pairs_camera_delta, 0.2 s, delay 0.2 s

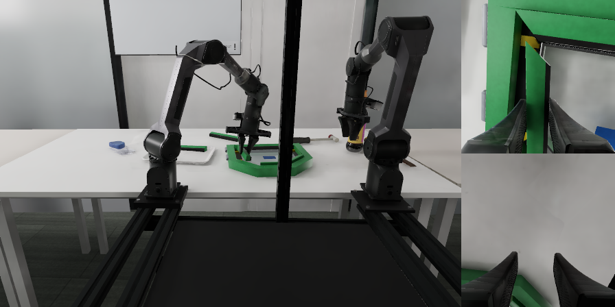R 404 -63 1014, 0 95 31, 18 31 -93, 37. L 52 -13 1091, -17 91 38, 97 9 23, 22. Camera 386, -1 -95 -32

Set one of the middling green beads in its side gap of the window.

R: grip=+1 | L: position x=-13 y=-3 z=+9 rotation rx=+0.0 ry=+3.7 rz=+0.8 grip=-13
